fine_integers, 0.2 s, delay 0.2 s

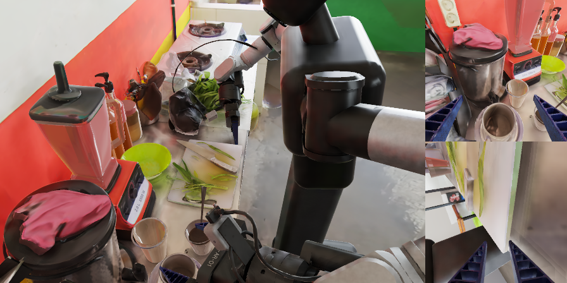R 202 -220 27, -16 84 -51, 2 -51 -86, 33. L 246 409 303, 88 -39 -28, -41 -91 -1, 103. Camera 138 718 823, 12 -75 -64, -99 -16 -1
20238,-21961,2732,-21071,-1218,1548,3252,24605,40899,30321,22785,-4926,17204,10340

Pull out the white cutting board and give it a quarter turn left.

19997,-24747,3820,-21116,-1124,1494,3997,24605,40899,30321,22785,-4926,17204,10340
